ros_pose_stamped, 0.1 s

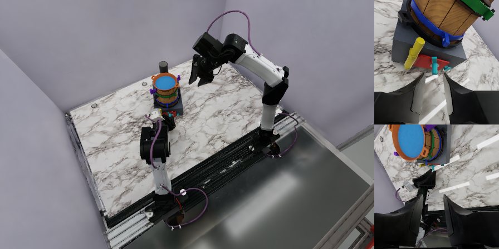R 324 -56 321, 58 15 -80, -35 -84 -41, 42. L 374 78 62, 82 -55 -14, -42 -75 50, 36. Camera -183 311 940, 45 -29 -85, -54 -84 0
right_pose: {position: {x: 0.3241, y: -0.0562, z: 0.3214}, orientation: {x: -0.920, y: 0.235, z: -0.274, w: 0.151}}
right_gripper: {position: 0.0424}
left_pose: {position: {x: 0.3745, y: 0.0781, z: 0.0623}, orientation: {x: 0.755, y: -0.022, z: 0.554, w: 0.350}}
left_gripper: {position: 0.0362}

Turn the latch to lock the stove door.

right_pose: {position: {x: 0.3241, y: -0.0565, z: 0.3214}, orientation: {x: -0.920, y: 0.235, z: -0.275, w: 0.150}}
right_gripper: {position: 0.0425}
left_pose: {position: {x: 0.3820, y: 0.0725, z: 0.0623}, orientation: {x: 0.755, y: -0.020, z: 0.553, w: 0.352}}
left_gripper: {position: 0.0370}
